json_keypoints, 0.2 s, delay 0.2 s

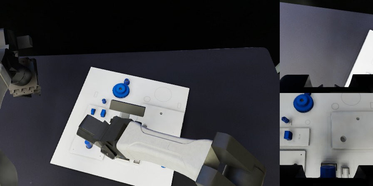R 249 33 57, 49 -16 -86, -33 -94 -1, 29. L 411 295 137, 41 5 -91, 11 -99 0, 24. Camera 2 10 820, 49 -5 -87, -9 -100 0
{"right": {"points": [190.4, 52.5, 159.9, 256.7, 56.2, 57.0, 240.6, 10.3, 56.5]}, "left": {"points": [361.7, 289.5, 245.8, 413.8, 273.3, 136.7, 408.8, 316.8, 136.7]}}

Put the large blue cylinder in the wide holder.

{"right": {"points": [191.0, 51.8, 152.5, 251.5, 39.9, 49.0, 244.9, 21.1, 49.3]}, "left": {"points": [361.9, 289.5, 245.8, 413.8, 273.3, 136.6, 408.8, 316.8, 136.5]}}
